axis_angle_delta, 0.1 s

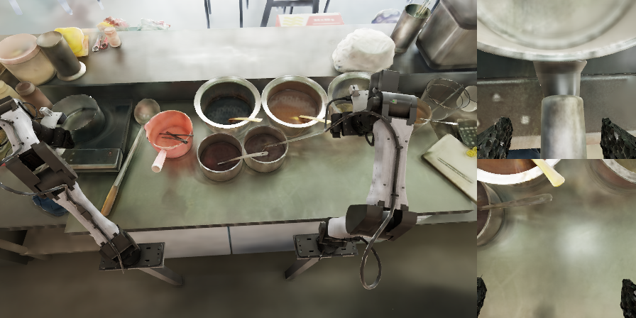R 275 -377 298, 44 0 -90, 0 -100 0, 94. L 384 593 129, 24 -6 -97, -9 -99 4, 63. Camera -193 -22 959, 50 -3 -87, -6 -100 0

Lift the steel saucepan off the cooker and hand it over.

right position: 0.0 0.0 0.0
left position: 1.3 -0.2 -3.0; rotation: 0.30 0.51 0.80 1.9; gripper: 6.3
